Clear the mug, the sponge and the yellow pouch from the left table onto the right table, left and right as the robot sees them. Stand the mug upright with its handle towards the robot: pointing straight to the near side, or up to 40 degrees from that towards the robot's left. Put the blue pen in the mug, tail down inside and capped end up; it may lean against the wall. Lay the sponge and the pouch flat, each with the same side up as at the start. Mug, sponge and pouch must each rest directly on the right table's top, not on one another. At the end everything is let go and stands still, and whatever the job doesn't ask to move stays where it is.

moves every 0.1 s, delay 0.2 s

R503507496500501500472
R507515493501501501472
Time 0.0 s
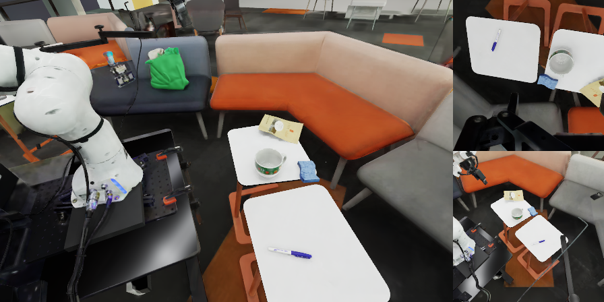C544 R476532385530595487479520596088e347491347

R515529486501503501474
R522541479502504502485
R529553472502506503495
R533561467502506503500
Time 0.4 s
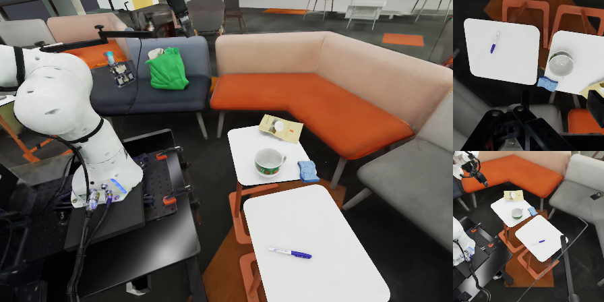C544 R477536384528595488480519596062e348490347

R535564465501506503500
R534564465501506503500
R533562467501505503500
R533559467501505504500
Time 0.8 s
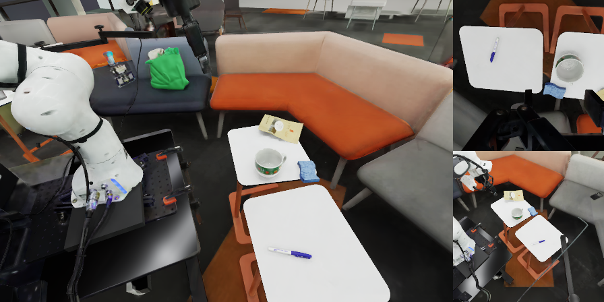C544 R485554375525596489486515598060e353485350

R532557468501504504500
R532556469501504504500
R532555470501503504500
R531554470501503503500
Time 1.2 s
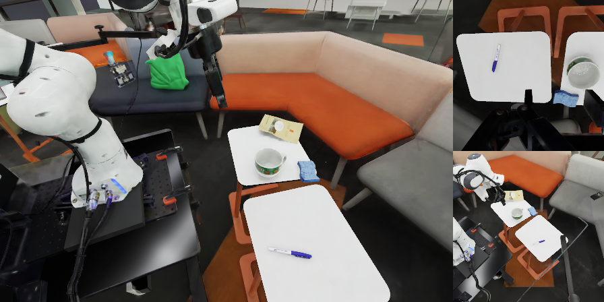C544 R493572367521597490492512599060e366478354

R530553470501503503500
R530552470501503503500
R531551470500503504500
R533550470500503504500
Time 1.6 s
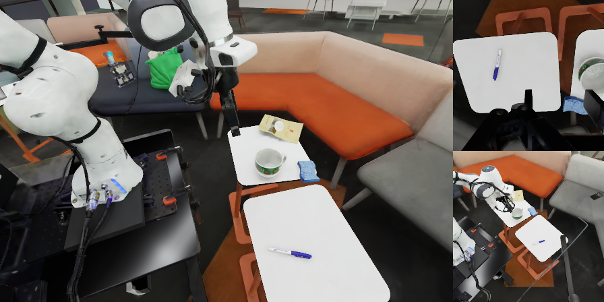C544 R500588359517598492497509600060e384471356

R534550470500503504500
R535551470500503503500
R535553470501503503500
R534553471501503503500
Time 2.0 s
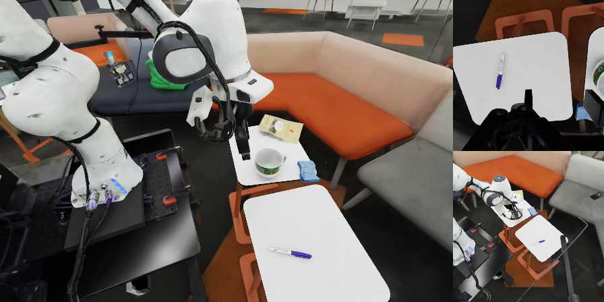C544 R507602352514599493501507600060e404469357

R535554471502503503500
R536554470502503503500
R537554468502504503500
R538555468501504503500
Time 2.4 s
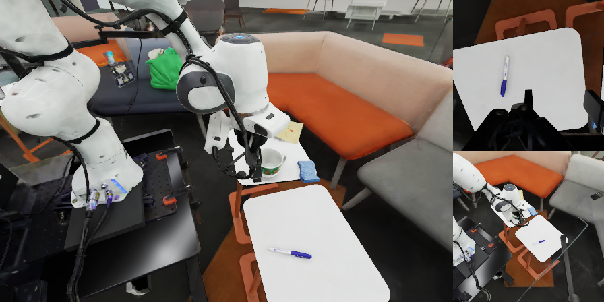C544 R514617345510599494506505600060e425473357

R539555468501504503500
R540556469502503503500
R542555469503503503500
R543555467503504502500
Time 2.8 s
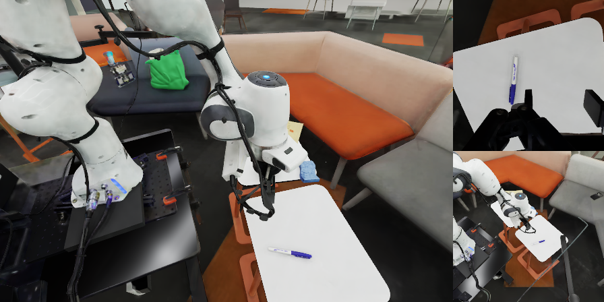C544 R522632335506600495511504599060e444481355

R544554467503504502500
R543553467503504502500
R541549469504504503500
R539546471504504503500
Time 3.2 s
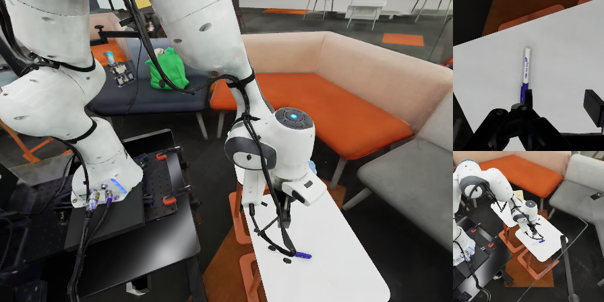C544 R531647326504600496516503599060e459494350

R534536477504503503500
R529528482504502502500
R521517491503500502500
R514509497503500501500
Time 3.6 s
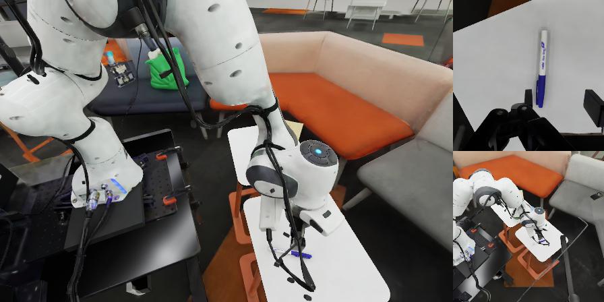C544 R540660317501600497520502598060e468507344

R509503500
R506500502
R504498501
R503498501
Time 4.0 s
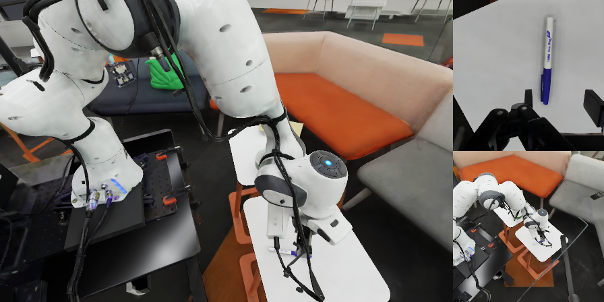C544 R543663315501600498521502598060e471512343

R502499500
hold
hold
hold
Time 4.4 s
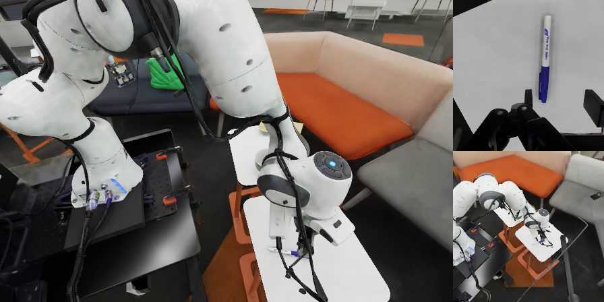C544 R544663315500600500521500598060e471512342

hold
hold
hold
hold
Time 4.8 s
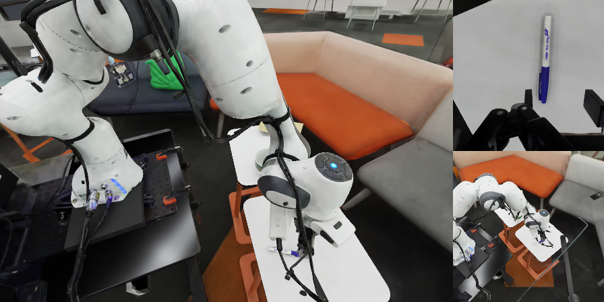C544 R544663315500600500521500598060e471512342

hold
R500508499
R500516498
R500531497
R502542496
R503545496
R506543496
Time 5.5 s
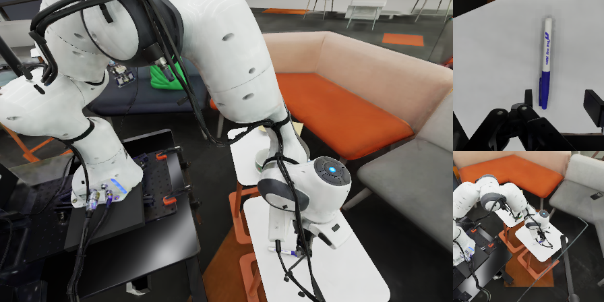C544 R543667315498600501521500598060e472515341

R507534496
R508526497499500497500
R508518497499500497500
R508513497499500497500
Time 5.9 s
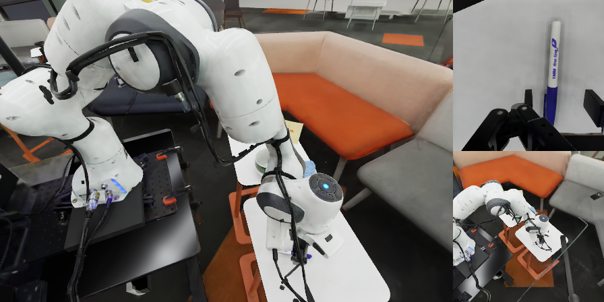C544 R542679315497600501521500598060e475524340

R507508497499500497500
R506505498499500497500
R505502498499500497500
R505501498
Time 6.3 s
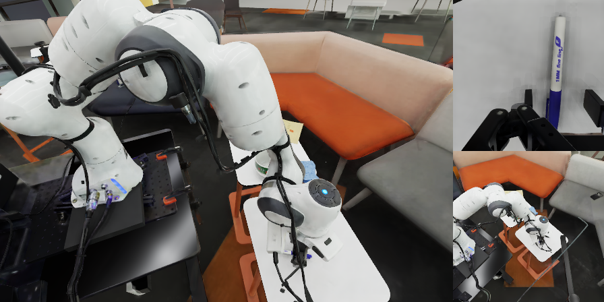C544 R543683315498600501521500598060e477528339

R504501498
R504501498
R502501499
hold
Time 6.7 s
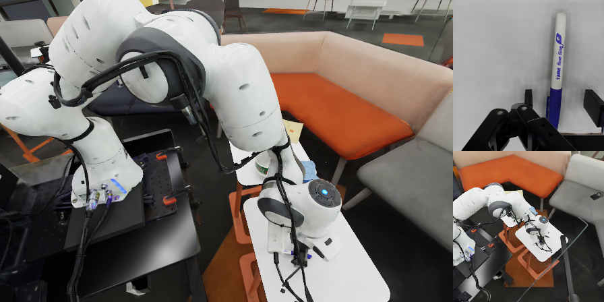C544 R544683314499600501521500598060e477528339

hold
hold
hold
hold
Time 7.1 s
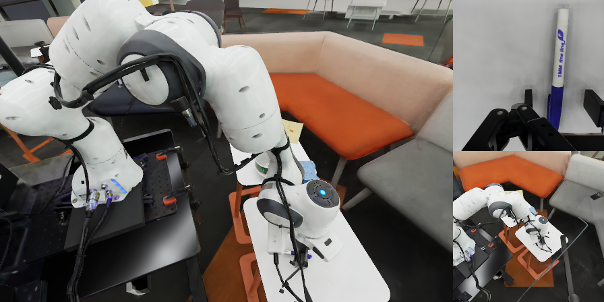C544 R544684314500600500521500598060e477529339

R498499499500500500460
R497498499500500500460
R497498499500500500460
R497498500500500500460
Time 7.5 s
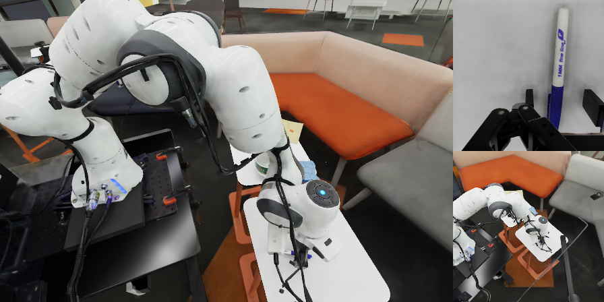C544 R544684314500600500521500598053e477529339

R497496501500500501462
R497496502500500501473
R496497503500500501483
R496497503500500501488
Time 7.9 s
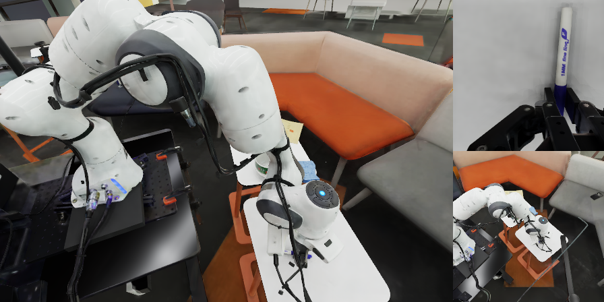C544 R544683313501600500521500598015e477529339

R496497503500500501488
R496497502500500501488
R496490502
R497482502
R497468502500500499490
R498455502
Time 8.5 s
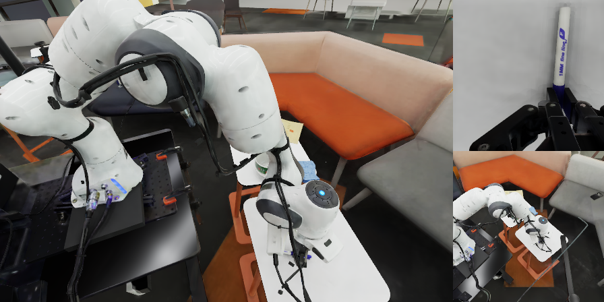C544 R544683313501600500521500598013e476528339

R498443502499500494490
R497435501498500490490
R495430502497500487490
R492429503497500485490
